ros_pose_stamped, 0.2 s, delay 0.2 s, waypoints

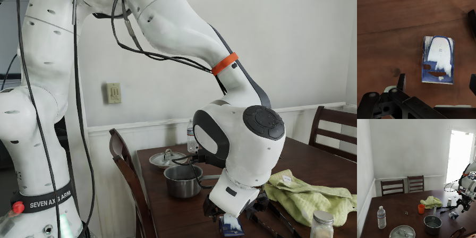R 328 -331 95, 32 38 -87, 76 -65 -1, 88. Camera -135 -625 483, 68 70 -22, 71 -71 -4
pose: {position: {x: 0.3282, y: -0.3305, z: 0.0947}, orientation: {x: -0.878, y: -0.404, z: -0.232, w: 0.111}}
gripper: {position: 0.0883}

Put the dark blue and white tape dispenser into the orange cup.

pose: {position: {x: 0.3330, y: -0.3330, z: 0.0960}, orientation: {x: -0.882, y: -0.394, z: -0.234, w: 0.108}}
